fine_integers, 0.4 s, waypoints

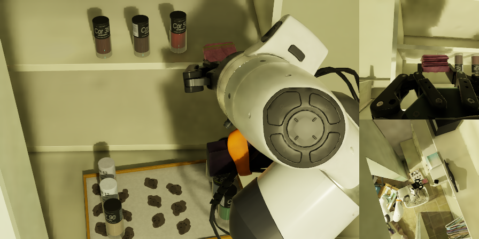R 620 -432 1057, 75 -52 -41, 56 83 -2, 48. Camera 169 65 1504, 57 -52 -63, -68 -74 -1
62023,-43235,105721,5766,19312,-4044,4814

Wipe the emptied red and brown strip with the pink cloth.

59900,-31085,95807,5742,19477,-3651,864
